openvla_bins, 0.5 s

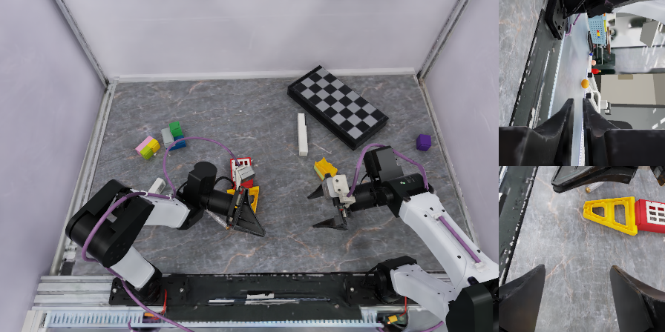R 157 108 841, -90 26 34, -14 -93 34, 66. L 29 158 867, 96 29 -2, 7 -30 -95, 8. Camera 955, -3 -49 -87

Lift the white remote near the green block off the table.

120 136 124 130 118 108 198 128 128 128 127 128 127 22
